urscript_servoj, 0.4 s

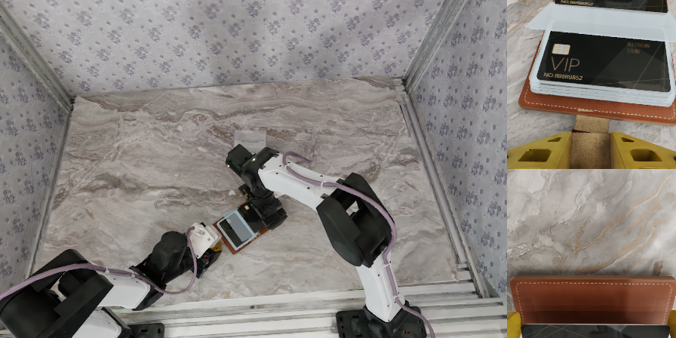R joints 40 122 89 -58 0 99, 304 -48 31, -1 0 -100, -85 -53 1, 84. L joints -42 91 9 44 8 5, 220 85 15, 50 -62 -61, -77 -64 1, 20. Camera -40 -20 913, 47 -1 -88, -6 -100 -2
servoj([0.6976, 2.1279, 1.5609, -1.0075, -0.0027, 1.7199]) # right
rq_move(24) # right
servoj([-0.7342, 1.5822, 0.1632, 0.7679, 0.1426, 0.0863]) # left
rq_move(199) # left

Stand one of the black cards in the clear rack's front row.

servoj([0.7294, 2.1474, 1.5859, -1.0408, 0.1450, 1.7521]) # right
rq_move(42) # right
rq_move(208) # left
